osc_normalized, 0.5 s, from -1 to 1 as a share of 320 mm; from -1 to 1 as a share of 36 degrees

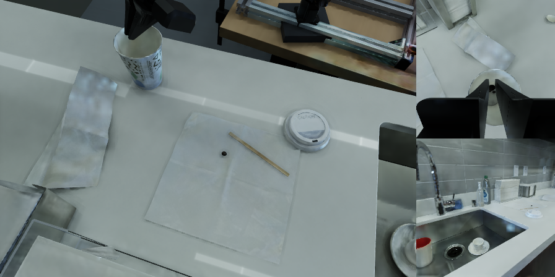R 319 -432 143, 37 -50 -79, -81 -59 -1, 7. Camera 720 -320 516, -46 3 -89, 3 100 2

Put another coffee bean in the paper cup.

[-0.004, -0.014, -0.072, 0.062, 0.046, -0.008, 0.89]
